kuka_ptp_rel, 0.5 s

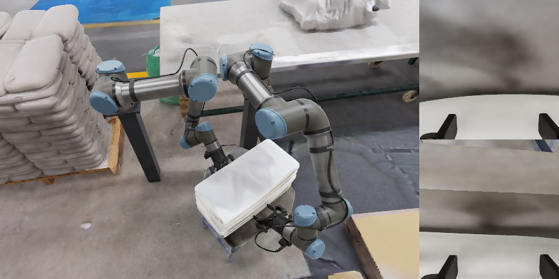R joints 100 -175 -49 -105 75 -9, -568 -250 -275, 75 40 -52, -48 88 0, 88. L joints -188 -172 -111 45 52 -137, -364 -137 -274, -64 -34 -69, 47 -88 0, 87. Camera -989 28 843, 63 -7 -78, -15 -99 -3

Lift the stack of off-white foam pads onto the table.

R: PTP_REL {A1 -0.06, A2 0.22, A3 -0.53, A4 0.37, A5 -0.04, A6 -0.04}
L: PTP_REL {A1 -0.09, A2 -0.40, A3 0.71, A4 0.02, A5 -0.26, A6 -0.40}
